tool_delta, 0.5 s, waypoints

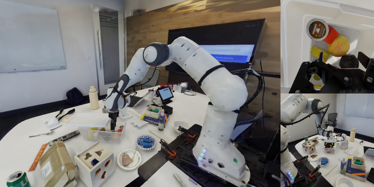R -185 597 797, -1 100 -6, 7 -6 -100, 87. Camera 658, 1 34 94, 100 -3 0

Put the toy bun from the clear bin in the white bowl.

R510510500499501501501
